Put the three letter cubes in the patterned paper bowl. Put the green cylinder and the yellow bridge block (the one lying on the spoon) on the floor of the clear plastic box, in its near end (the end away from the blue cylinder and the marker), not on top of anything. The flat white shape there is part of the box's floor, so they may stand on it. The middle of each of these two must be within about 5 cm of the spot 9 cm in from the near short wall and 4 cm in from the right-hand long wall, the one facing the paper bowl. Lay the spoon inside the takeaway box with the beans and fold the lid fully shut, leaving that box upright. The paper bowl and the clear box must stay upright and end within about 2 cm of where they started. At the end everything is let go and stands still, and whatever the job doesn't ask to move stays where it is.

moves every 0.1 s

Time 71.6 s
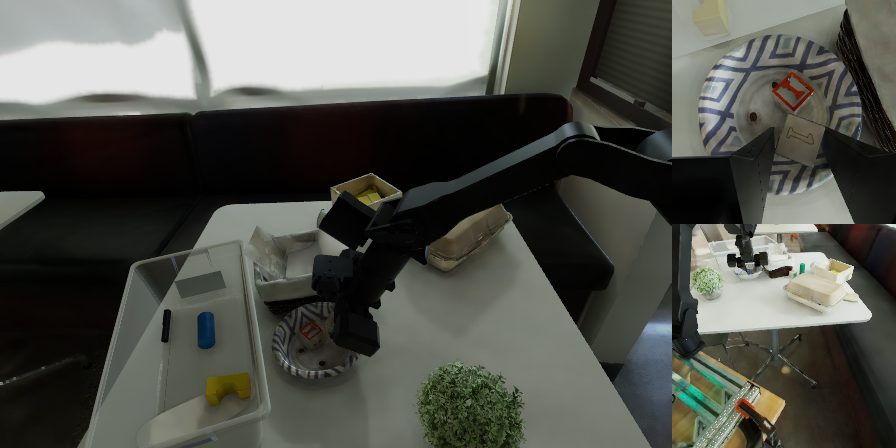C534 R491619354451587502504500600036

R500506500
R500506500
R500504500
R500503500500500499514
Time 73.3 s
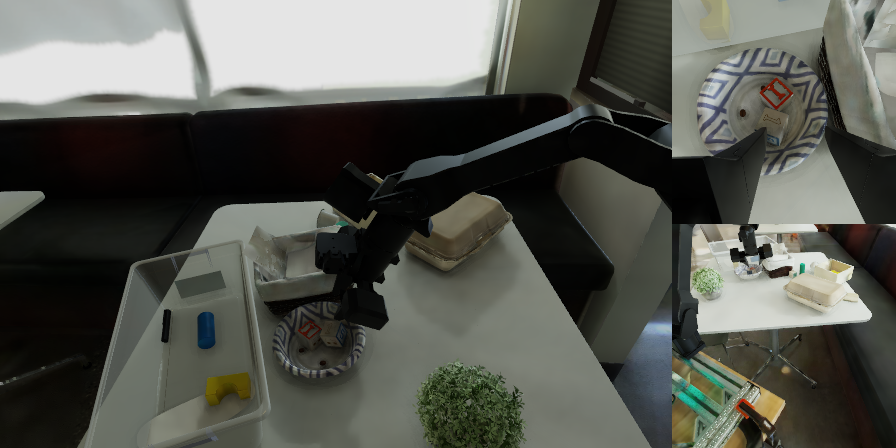C534 R493610361450586502493493600051

R509467536507490502500
R509466537507490502500
R509468536507490502500
R510469536508490501500
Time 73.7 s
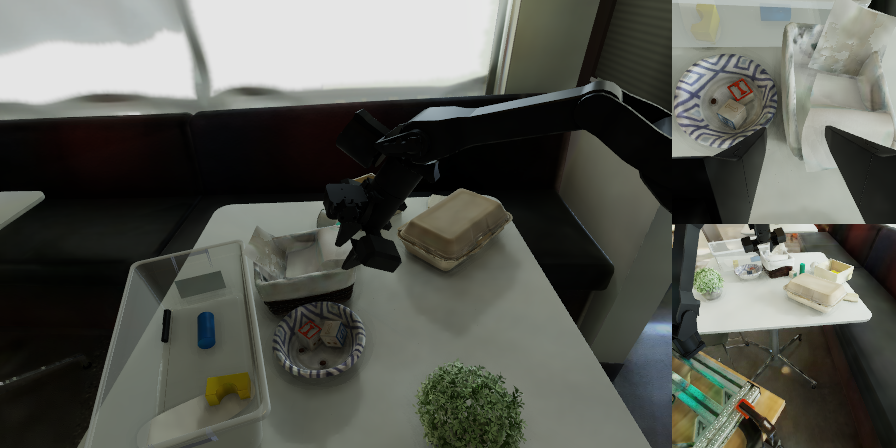C534 R496596376447584503480484597051

R510469537508490501500
R509469537508490502500
R508473532509490504500
R507477527511490505500
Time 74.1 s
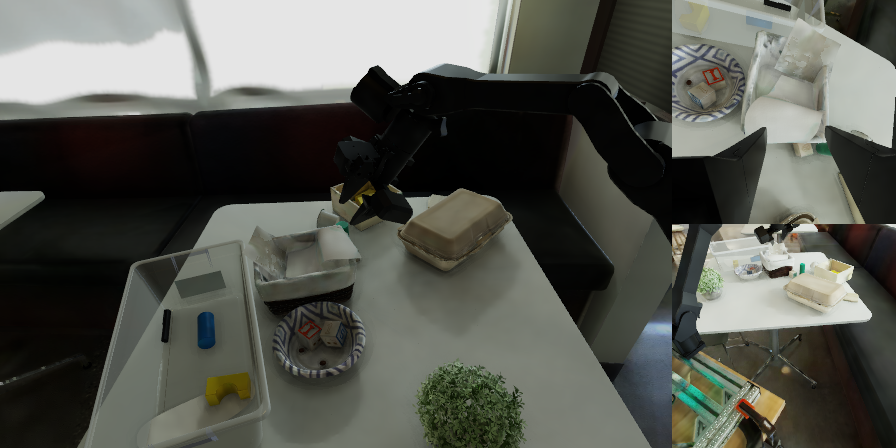C534 R499586389443582504469474591051

R503488514507494503500
R501496505
R499501499
hold
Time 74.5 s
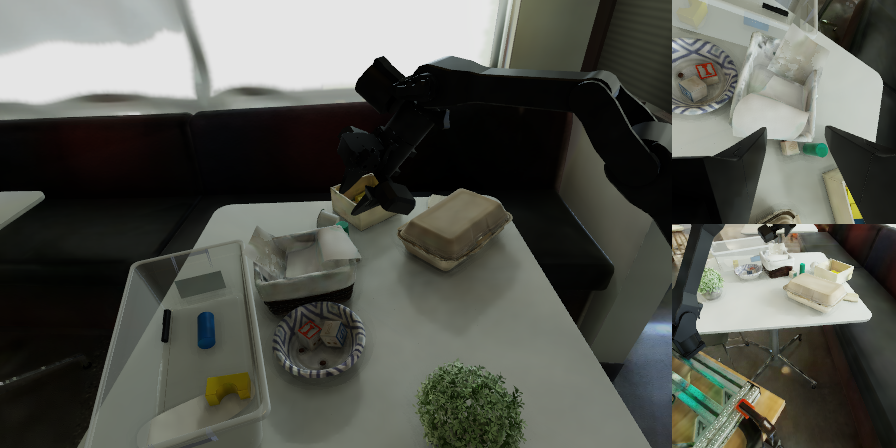C534 R500583392441580506465468588051

hold
hold
R500516510502498500500
R501549532507492500500
R507576548510488499500
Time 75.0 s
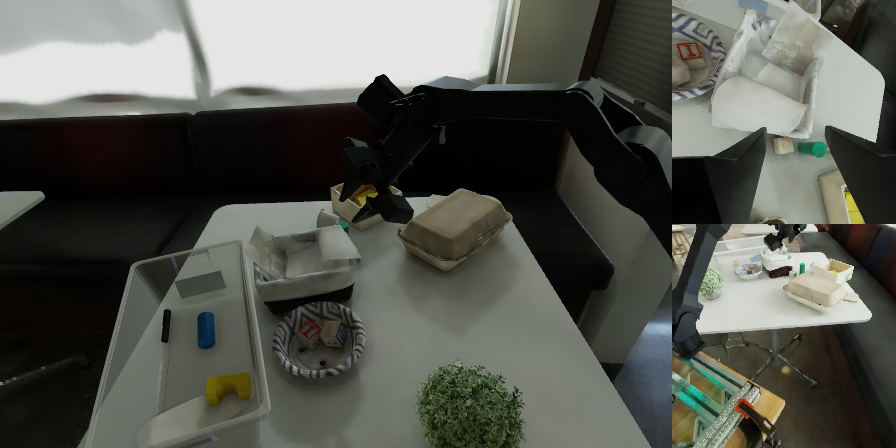C534 R500590397440579506461464585051

R510567540509490499500
R505531518504495500500
R499504503
R499497499
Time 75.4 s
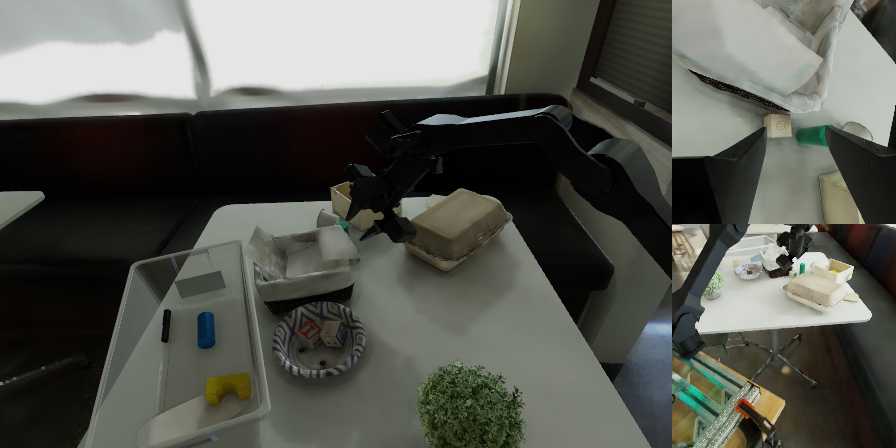C534 R503608407439579505453459578051

hold
hold
hold
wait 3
R498505501500500499500
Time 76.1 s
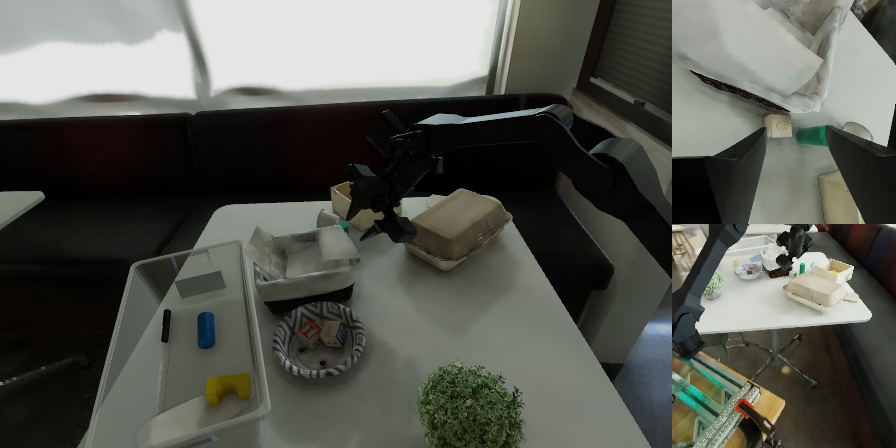C534 R503608407439579506453459578051

R497512500500500498500
R498510501
R498511500500500498500
R497512500
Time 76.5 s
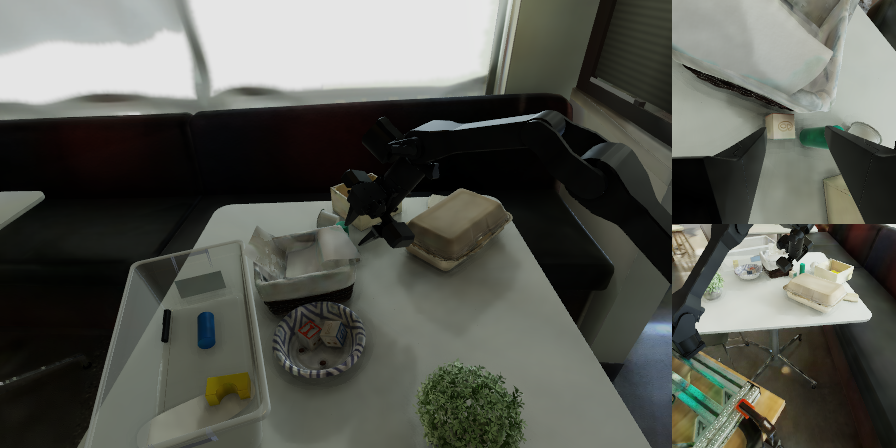C534 R502612407441581506452460578051

R498510501
R498510500500500498500
R497513500499500497500
R498509501
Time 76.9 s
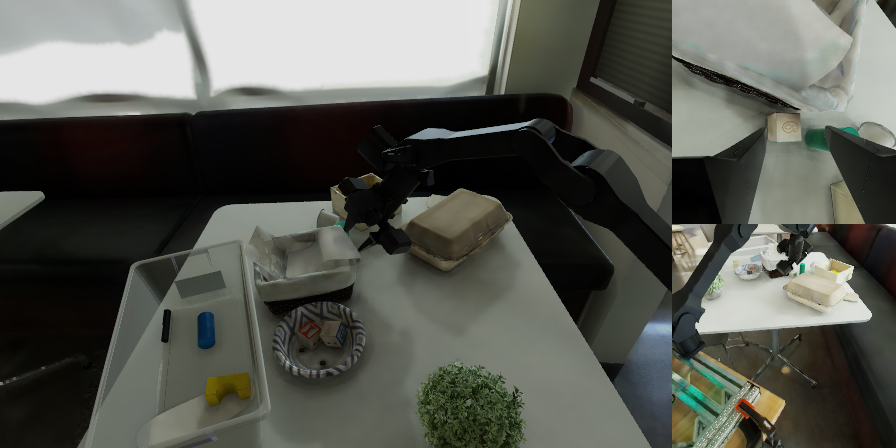C534 R501616407443582505451461578051

R498510500500500498500
R497513501
R498510501
R496510500
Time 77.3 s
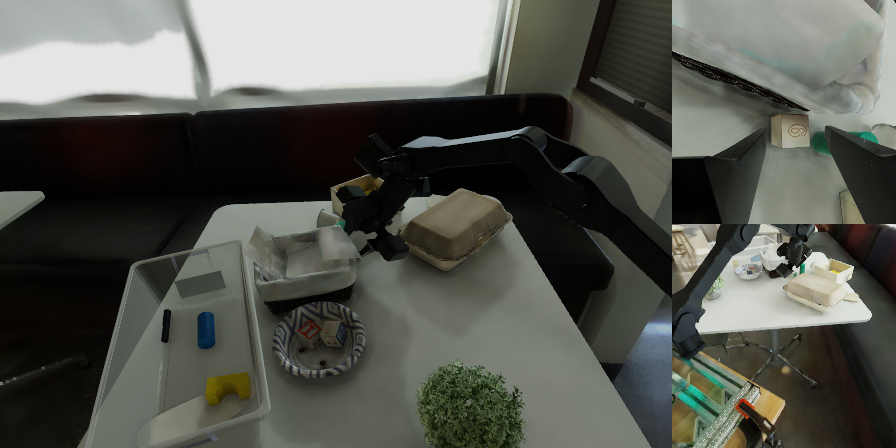C534 R500620407445583506451462578051

R495511500
R495510500
R497508500
R498504501
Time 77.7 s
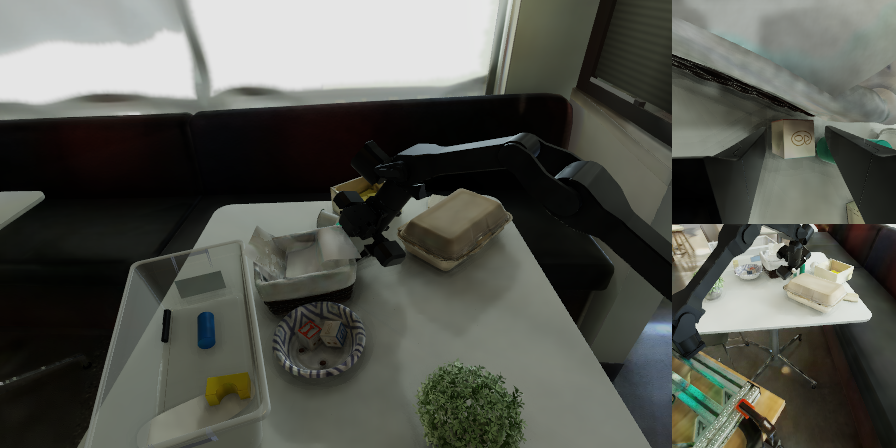C534 R498623407445583505451462578051

R499503501
R500502500500500500495
R500501500500500499495
R500502500500500499495
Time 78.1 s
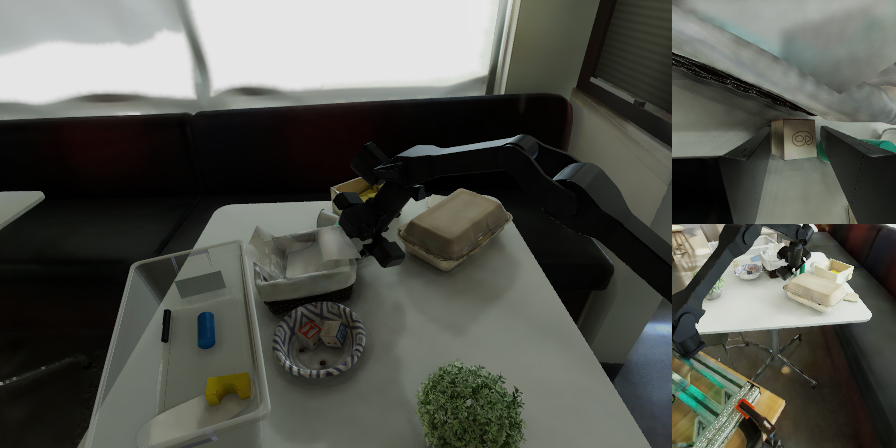C534 R498624408445583506451462578044

R500500500500500500495
R500501500500500500495
R500500499500500500495
R499499500500500500495
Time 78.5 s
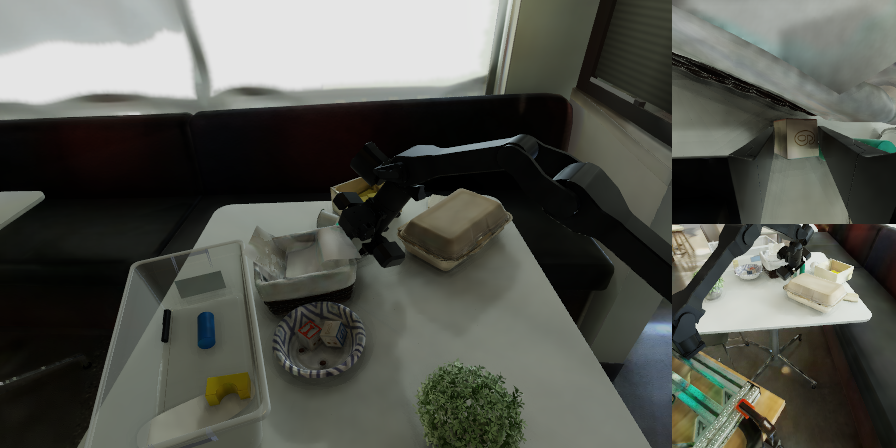C534 R498624408445583506451462578036

R500501500499500500495
R503495500500500500495
R505489499500500500495
R510479499500500500495
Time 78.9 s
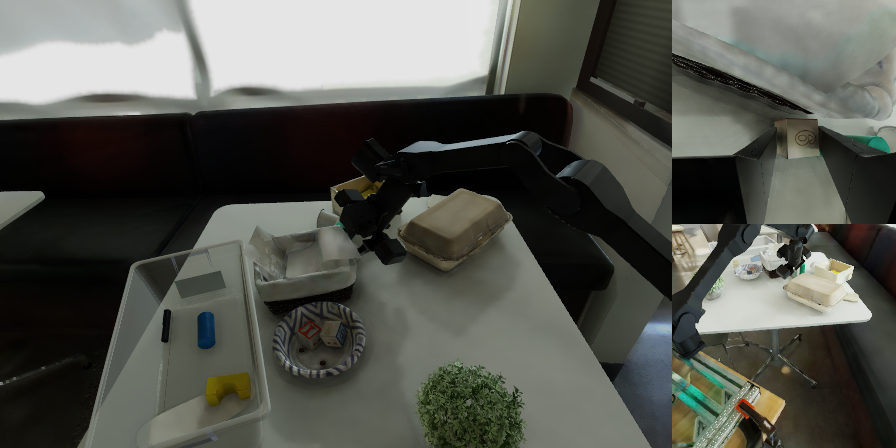C534 R500621407445583505451463579033

R513472499500500500508
R514464493498505498500
R514459487497509495500
R509458476496511495500
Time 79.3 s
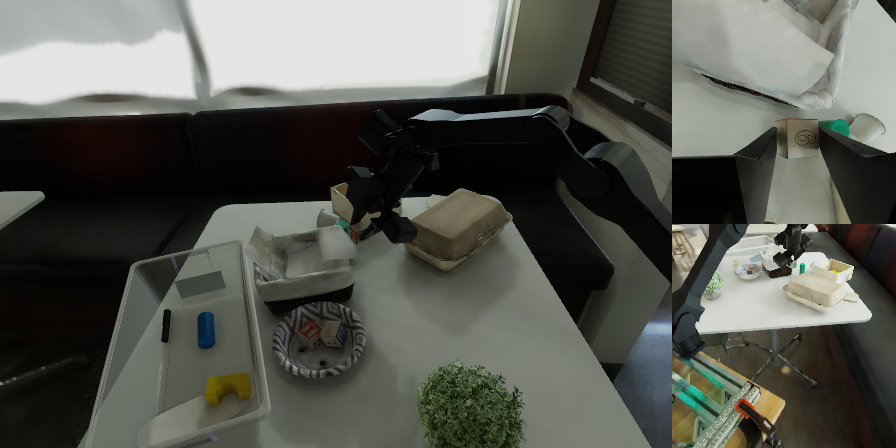C534 R505606404449586507455466583033

R505460470497512495500
R501464464497512496500
R499466462498512496500
R498472467499512497500
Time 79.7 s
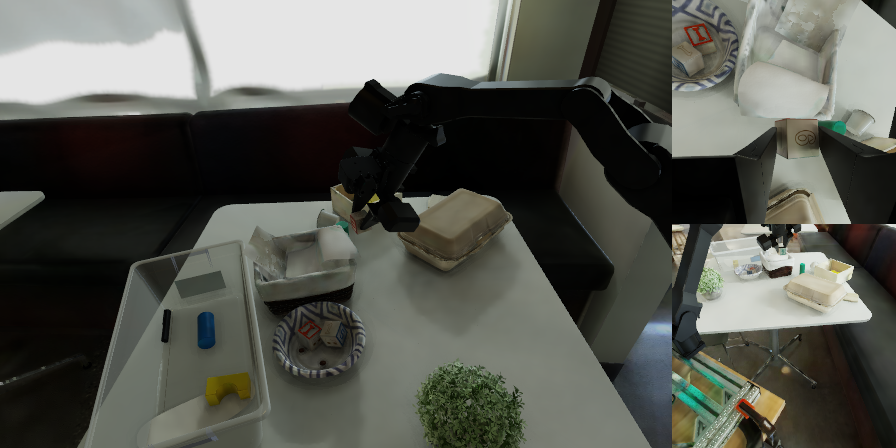C534 R505593392455589512466470589033

R498476471499512497500
R500487485499507498500
R500496495
hold
